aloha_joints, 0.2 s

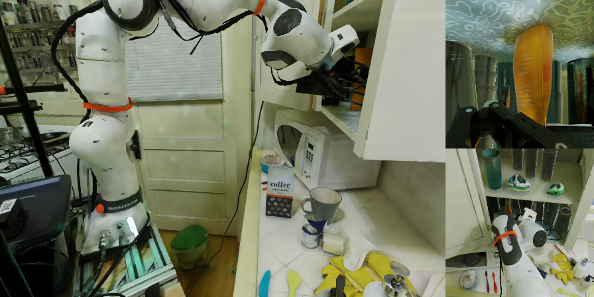R joints -24 7 6 -108 72 165 -80, 720 -254 442, 87 -3 -49, 4 100 0, 88. Camera 6 -685 529, 44 82 -37, 88 -48 -4
[-0.424, 0.119, 0.106, -1.881, 1.249, 2.883, -1.393, 1.00]

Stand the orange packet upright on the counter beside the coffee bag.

[-0.414, 0.184, 0.102, -1.807, 1.197, 2.902, -1.336, 0.54]
